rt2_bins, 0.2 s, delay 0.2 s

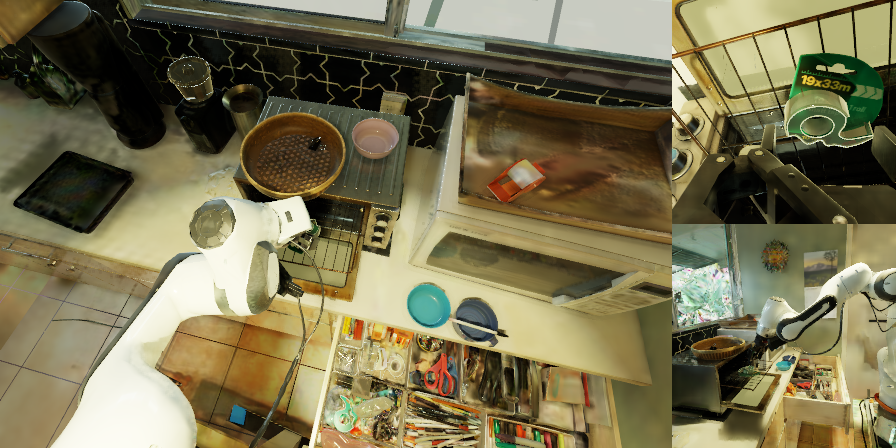R 638 78 210, 44 -7 -89, 14 99 -1, 73. Camera 362 -122 882, 43 16 -89, 34 -94 0

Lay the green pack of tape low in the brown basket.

0 132 127 119 128 129 128 45
